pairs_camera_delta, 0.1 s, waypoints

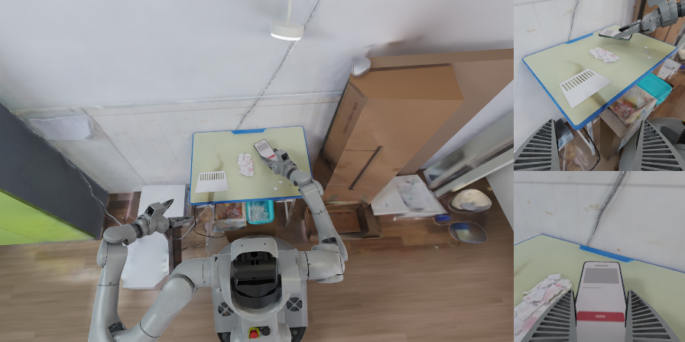R 61 -90 1475, -44 -43 79, 86 -46 23, 76. L -339 174 1250, 48 -20 85, 78 54 -31, 119. Camera 1327, -2 -47 -88

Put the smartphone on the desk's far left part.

R: position x=-11 y=-4 z=+1 rotation rx=+0.1 ry=+1.2 rz=+2.7 grip=-10 | L: position x=+1 y=+0 z=+1 rotation rx=+0.0 ry=+0.0 rz=-0.5
